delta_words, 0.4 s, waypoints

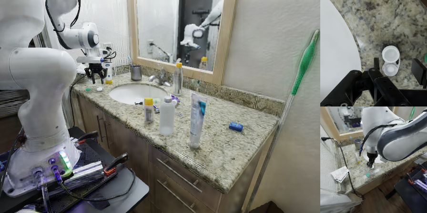R -396 340 1031, 0 100 0, -100 0 7, 52. Camera 398, 0 44 90, 100 -1 0

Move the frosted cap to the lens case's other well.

R right 2 down 30 near 3 ccw 3 close 1
